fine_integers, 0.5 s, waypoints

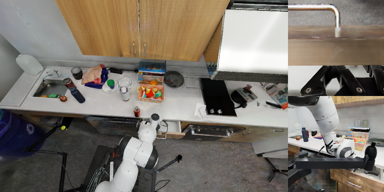R 586 -52 54, 0 0 -100, -29 96 0, 45. Camera 188 -96 1340, 49 18 -85, 36 -93 1
58567,-5220,5381,-4651,31063,-42,4493

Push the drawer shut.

58561,-5196,12592,-4665,31062,-25,4447
